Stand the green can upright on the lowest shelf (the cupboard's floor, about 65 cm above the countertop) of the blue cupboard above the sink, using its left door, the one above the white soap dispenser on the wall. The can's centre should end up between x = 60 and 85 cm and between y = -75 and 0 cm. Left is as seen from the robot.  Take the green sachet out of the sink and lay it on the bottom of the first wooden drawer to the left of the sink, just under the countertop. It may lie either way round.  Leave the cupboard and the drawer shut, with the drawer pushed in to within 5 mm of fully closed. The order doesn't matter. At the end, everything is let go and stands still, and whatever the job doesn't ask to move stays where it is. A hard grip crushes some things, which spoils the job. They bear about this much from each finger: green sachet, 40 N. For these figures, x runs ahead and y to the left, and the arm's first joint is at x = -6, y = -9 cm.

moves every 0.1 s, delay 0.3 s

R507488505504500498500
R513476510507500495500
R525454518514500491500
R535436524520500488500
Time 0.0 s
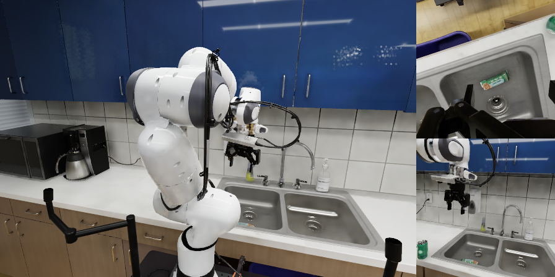C515 R534592471493600506414491550088e482505361

R542423526523500486500
R545419526524499485500
R546418525524499485500
R546419526524499484500
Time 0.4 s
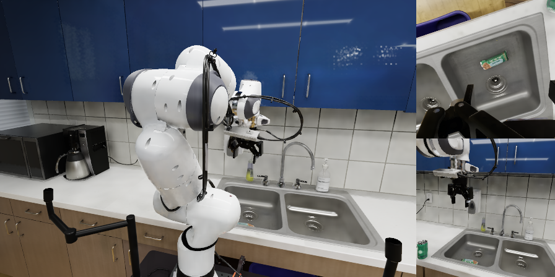C515 R540581477501598519413491549088e482506359

R546420526523499484500
R546420525522499485500
R545419525520500485486
R544418526520500485486
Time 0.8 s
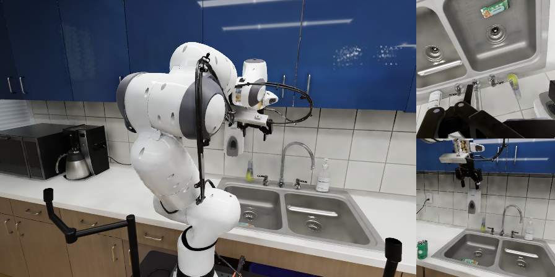C515 R550561484513590540412492547088e480508355

R543418528520500485477
R543418529519499486487
R542420530518499487480
R541421531518499487487
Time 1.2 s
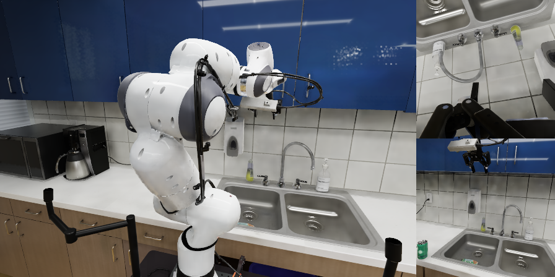C515 R564534492528574562412495547075e481508354

R536430529516499489484
R532438527514499490491
R522458521509498494494
R514474515505498496500
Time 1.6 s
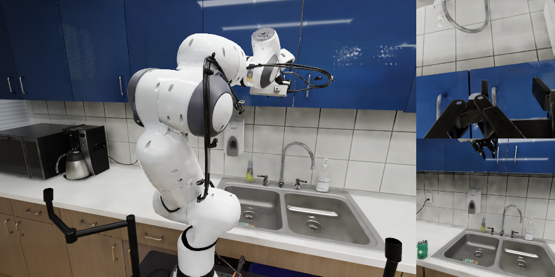C515 R575511498538556574412498547054e485506358

R508486510503498498500
R505491507
R504492505
R504493505
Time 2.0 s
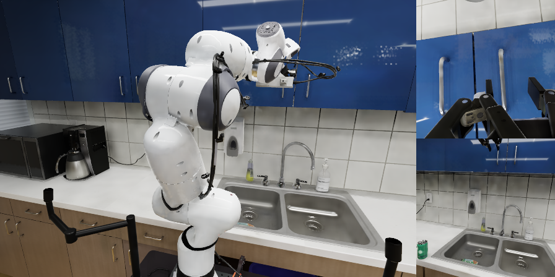C515 R581500502541547578412500547046e488505362

R503494504
R503496503
R501498502
hold
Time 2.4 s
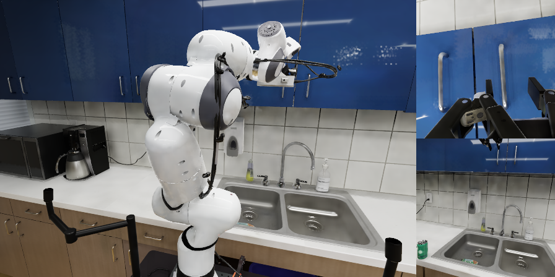C515 R582499503540546579411500546046e489504362

hold
hold
hold
R503504505
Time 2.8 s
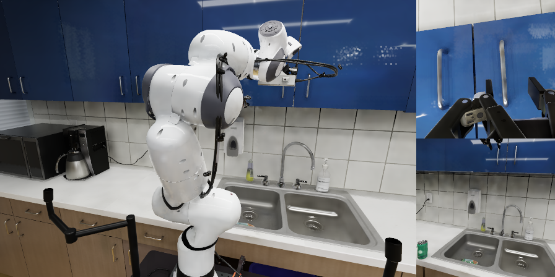C515 R582498504540545580411500545046e490504363

R506508511
R509511516
R511513519
R512512521
R513511521
R512510520
R512509519
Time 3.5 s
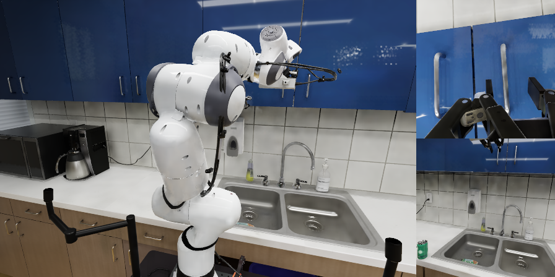C515 R584501508540545580411500545046e491503366

R509506514
R506503508
R503500503
R501498500
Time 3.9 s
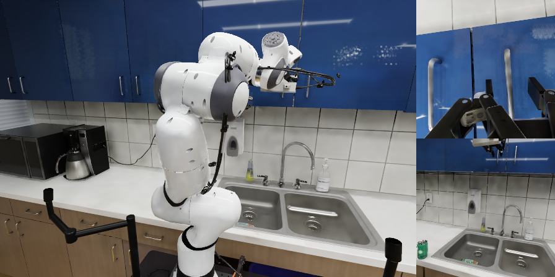C515 R587505513540545580411500545046e494502371

R500498499500500500460
R500499499500500500460
R499499498500500500460
R499499497500500500467
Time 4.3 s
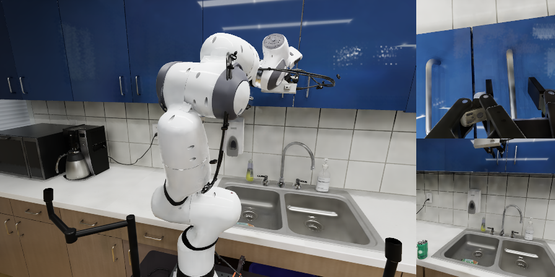C515 R589505515540545579411500545045e495502373

R493499484500502500476
R488500471500504500485
R478500447500507500492
R467500426500510500492
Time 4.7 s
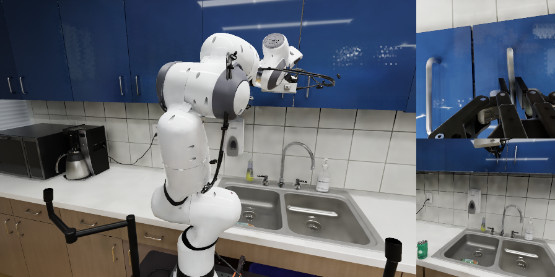C515 R588505515540545580411500545012e494502373

R455500411500512500492
R446500403499512500492
R437500403499513500492
R431500406500513499492
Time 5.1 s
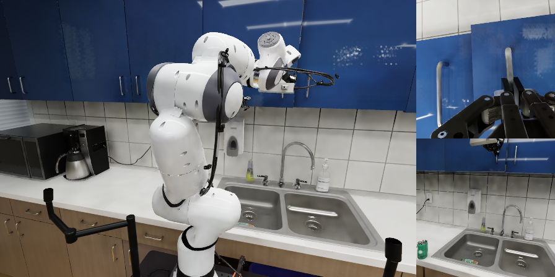C515 R585505506544545577413499550008e488504366

R425500413500514498492
R422500420501514497492
R418500428501514497492
R415500434501515497492
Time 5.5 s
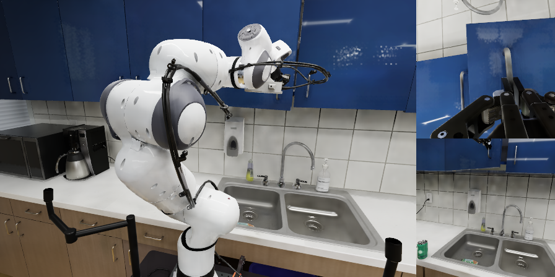C515 R570504483551547572419498559008e470513349

R412500442501515497492
R410500449501515496492
R411500458501515496492
R413500465502514496492
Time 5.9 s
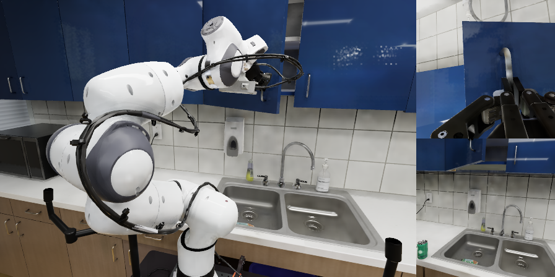C515 R549504463558548565426499567008e450532337

R423500474502513497492
R433500481502512498492
R449500488502511499492e486524502
R461501492501510500492e492513503
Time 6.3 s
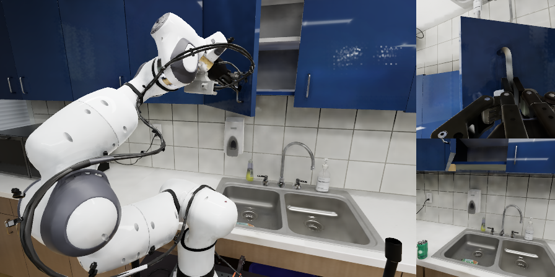C515 R523504451566547558434501575008e439551332

R474501494501508500492
R481501496500507501492
R489501497500506501492
R494501498500506500492e501497500
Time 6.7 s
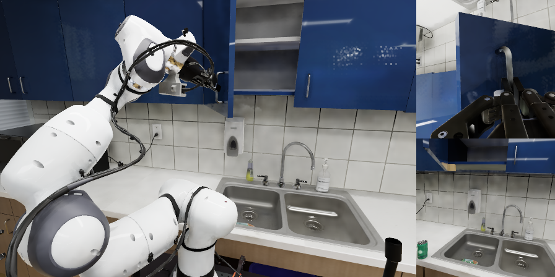C515 R507504447571545555439500579008e435560331

R497501498500505500492e501497501
R499501498500505500492
R500501498500505500492
R501501498500505500492
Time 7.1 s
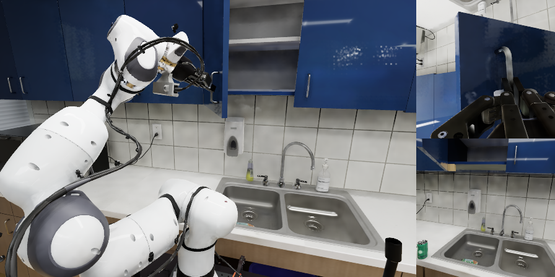C515 R503504447571545554440500580008e435561331

R501501498500505500492
R503501499500505500492
R504501499500504500492
R504501499
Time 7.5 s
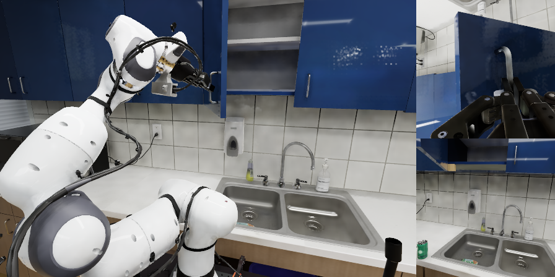C515 R502504447572545553440500580008e435561330

R504501499
R503501499
R503501499
R502501499
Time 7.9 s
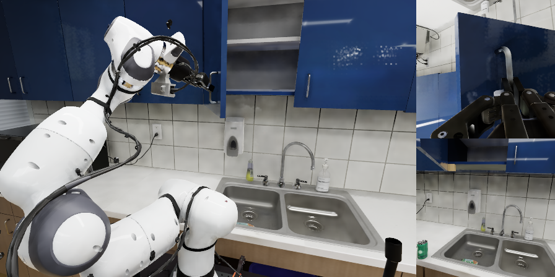C515 R502504447573545551443500582008e435561331

R502501499
R502501499
R501501499
hold
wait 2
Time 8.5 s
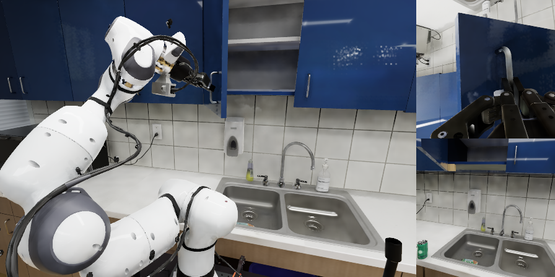C515 R503504447574545551443500582008e435560331

hold
R500501499499500500523
R500501499499499500523
R500501499499499500522
R499499500500499500513
R498499500
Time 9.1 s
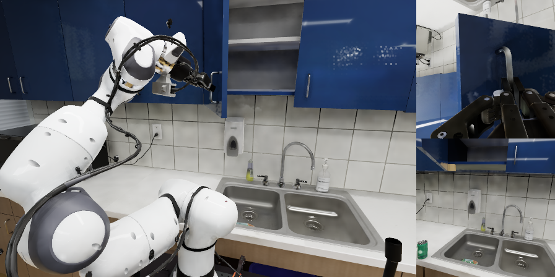C515 R503504447574545550444500583014e435560331

R498499500
R498499500
R498499500
R498499500
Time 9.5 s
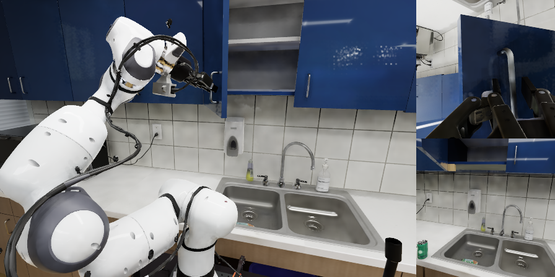C515 R504505446574546549444500583031e434560331

R498500501
hold
hold
R489494492
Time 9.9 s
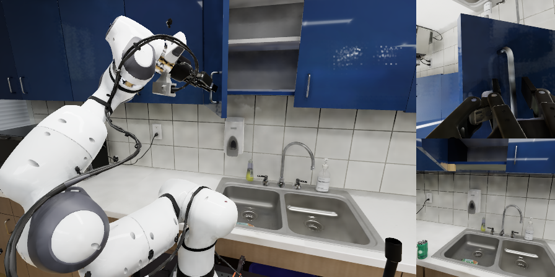C515 R503504446574546550444500583031e435560331

R478487485
R486486468494494504500
R498488455488487508500e540482475
R524497448481480514500e560468467
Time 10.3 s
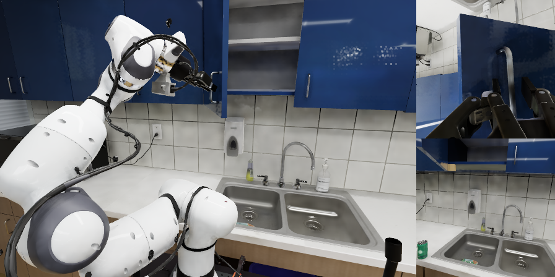C515 R502504446573546550444500583031e435560331

R544503448477474519500
R558508454474471521500
R564510462472470521500
R562514477472468518500
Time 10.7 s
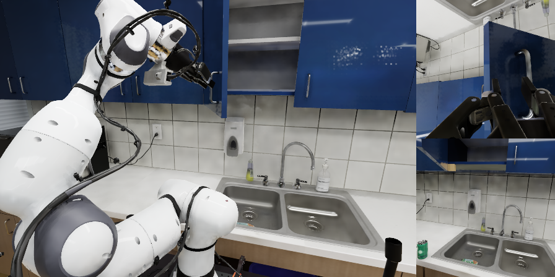C515 R502501431564556552435504576031e441559327

R558517488473468515500
R551524508477465511505
R546529523480464508505
R537537543484461505513
